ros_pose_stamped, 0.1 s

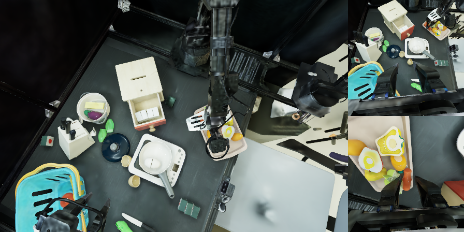R -150 -190 30, 3 -4 -100, 79 61 0, 38. L 34 159 213, 7 -70 -71, -99 -11 1, 42. Camera -108 -1 700, 11 -24 -96, -91 -41 0
right_pose: {position: {x: -0.1496, y: -0.1899, z: 0.0302}, orientation: {x: 0.441, y: 0.897, z: -0.010, w: 0.019}}
right_gripper: {position: 0.0382}
left_pose: {position: {x: 0.0339, y: 0.1591, z: 0.2134}, orientation: {x: 0.689, y: -0.617, z: 0.280, w: 0.256}}
left_gripper: {position: 0.0416}

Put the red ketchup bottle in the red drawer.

right_pose: {position: {x: -0.1488, y: -0.1918, z: 0.0280}, orientation: {x: 0.441, y: 0.897, z: -0.011, w: 0.023}}
right_gripper: {position: 0.0385}
left_pose: {position: {x: 0.0339, y: 0.1591, z: 0.2136}, orientation: {x: 0.690, y: -0.616, z: 0.280, w: 0.256}}
left_gripper: {position: 0.0418}
